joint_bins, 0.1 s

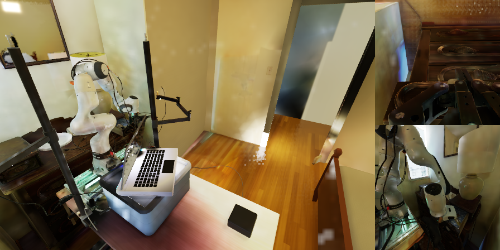R joints -29 16 -36 -144 52 153 -110, 191 -414 40, 21 2 -98, -1 100 2, 0. Camera -1014 479 856, 49 -73 -47, -83 -55 0

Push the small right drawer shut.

130 129 130 130 128 128 132 0
